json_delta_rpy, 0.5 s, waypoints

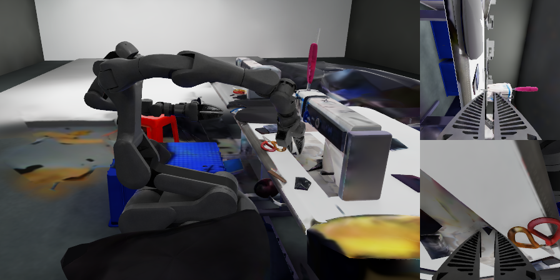R 722 -97 15, 26 53 -81, -90 44 0, 29. L 384 234 72, 99 -11 0, 0 0 100, 15. Camera 518 -1419 529, -11 93 -34, 99 11 0

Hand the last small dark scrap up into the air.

{"right": {"position": {"x": -1.1, "y": -0.3, "z": 0.5}, "rotation": {"roll": 0.1, "pitch": -0.1, "yaw": 0.2}, "grip": 0.14}, "left": {"position": {"x": 0.5, "y": 0.4, "z": -0.6}, "rotation": {"roll": 0.0, "pitch": 0.2, "yaw": -0.1}}}
